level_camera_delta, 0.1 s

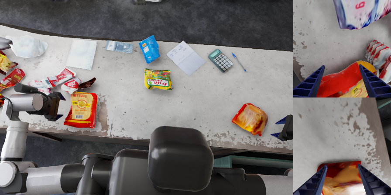R 659 1064 190, -11 99 7, -53 0 -85, 66. L -420 1053 298, 11 97 21, 14 -23 96, 75. Camera 1116, 1 95 32, 100 -1 0

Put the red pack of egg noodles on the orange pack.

R496526504501500500499 L505526499500500500499
